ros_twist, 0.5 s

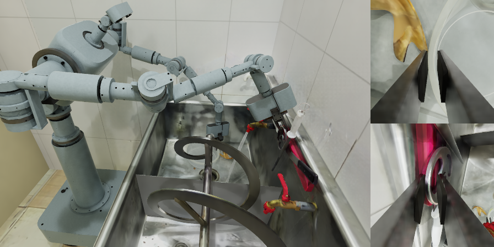R 833 -136 519, 54 -1 -84, -84 1 -54, 16. L 620 270 56, 3 -19 -98, -88 -46 7, 12. Camera 520 -863 1018, -8 82 -56, 100 10 0

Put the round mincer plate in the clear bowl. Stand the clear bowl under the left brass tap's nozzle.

right_twist: {linear: {x: -0.022, y: 0.000, z: -0.012}, angular: {x: 0.00, y: -0.01, z: -0.01}}
right_gripper: {position: 0.000}
left_twist: {linear: {x: -0.001, y: 0.001, z: 0.014}, angular: {x: 0.00, y: 0.02, z: 0.00}}
left_gripper: {position: 0.000}
